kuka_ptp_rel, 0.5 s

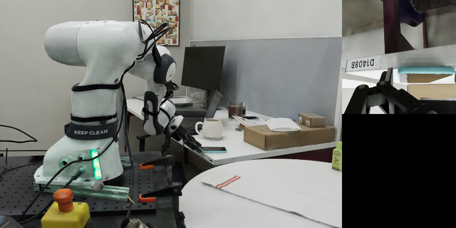R joints 61 86 17 -53 -90 117 129, 409 646 5, 79 -9 -60, 11 99 0, 85. Camera 118 -830 486, 9 98 -20, 100 -10 0

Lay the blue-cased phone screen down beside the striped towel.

PTP_REL {A1 0.06, A2 -0.59, A3 -0.07, A4 -0.53, A5 0.10, A6 -0.11, A7 -0.16}
GRIP(31.0)
